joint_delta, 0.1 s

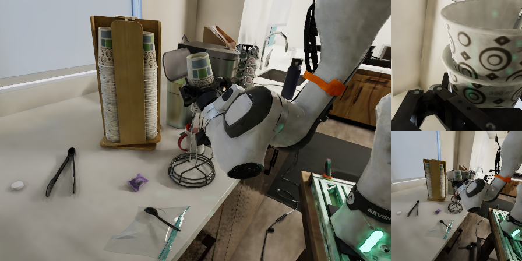R joints 3 4 17 -148 -107 82 139, 516 -92 336, 51 -83 23, 86 47 -21, 80. Camera 354 550 521, 21 -85 -48, -95 -29 9

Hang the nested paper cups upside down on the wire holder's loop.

R504544503526512468560499
